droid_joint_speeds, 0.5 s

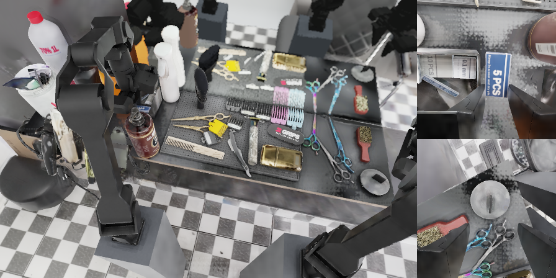R joints -34 97 80 -73 0 82, 252 -402 125, 0 0 -100, -90 44 0, 51. L joints 15 115 91 -74 4 106, 340 308 76, -12 -9 -99, -99 2 11, 21. Camera -119 13 709, 52 8 -85, 18 -98 1

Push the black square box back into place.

[0.00, 0.00, 0.00, 0.00, 0.00, 0.00, 0.41, 0.00, -0.04, -0.06, 0.26, 0.08, 0.00, 0.79]
